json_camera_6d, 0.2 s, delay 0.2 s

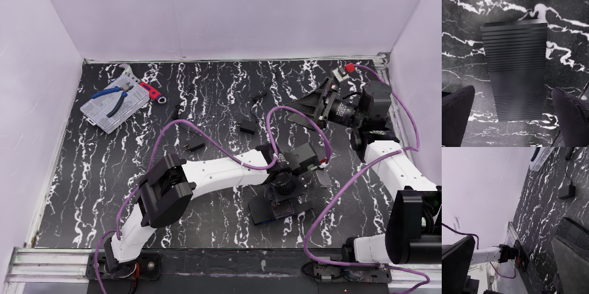R 180 -91 857, -87 -35 35, 29 22 93, 86. L 162 148 945, 34 43 83, 20 83 -51, 86. Camera 959, -3 -50 -87
{"right": {"position": [0.180, -0.091, 0.857], "rotation": [0.404, -0.910, 0.088, 0.291, 0.219, 0.931], "gripper": 0.086}, "left": {"position": [0.162, 0.148, 0.945], "rotation": [0.918, -0.340, -0.202, 0.196, 0.835, -0.515], "gripper": 0.086}}

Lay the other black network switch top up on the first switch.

{"right": {"position": [0.184, -0.097, 0.854], "rotation": [0.421, -0.907, 0.029, 0.294, 0.166, 0.941], "gripper": 0.086}, "left": {"position": [0.181, 0.137, 0.928], "rotation": [0.874, -0.411, -0.260, 0.249, 0.838, -0.485], "gripper": 0.086}}
